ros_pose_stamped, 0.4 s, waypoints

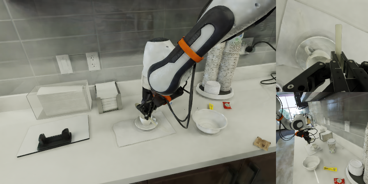R 627 137 97, 15 2 -99, 0 100 2, 10. Camera 219 508 527, 69 -54 -48, -64 -77 -5
pose: {position: {x: 0.6268, y: 0.1369, z: 0.0973}, orientation: {x: 0.003, y: 0.997, z: 0.012, w: 0.073}}
gripper: {position: 0.0104}

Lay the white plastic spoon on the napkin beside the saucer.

pose: {position: {x: 0.6853, y: 0.2304, z: 0.0703}, orientation: {x: 0.179, y: 0.981, z: 0.037, w: -0.067}}
gripper: {position: 0.0002}
